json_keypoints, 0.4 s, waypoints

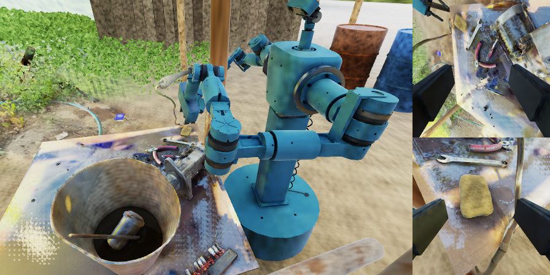R 434 -493 81, 44 64 -63, 88 -44 17, 72. L 471 -34 346, 15 -52 -84, -22 81 -54, 60. Camera 476 858 835, -9 -82 -56, -99 11 0
{"right": {"points": [381.2, -570.7, 156.4, 393.2, -473.3, 73.4, 474.3, -513.2, 89.0]}, "left": {"points": [452.4, 28.9, 446.5, 462.0, -1.6, 324.2, 479.7, -66.1, 367.6]}}

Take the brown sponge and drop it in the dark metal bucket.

{"right": {"points": [399.1, -566.9, 148.7, 396.6, -476.5, 57.3, 481.9, -508.7, 69.4]}, "left": {"points": [452.4, 29.0, 446.6, 462.0, -1.5, 324.2, 479.7, -66.0, 367.7]}}
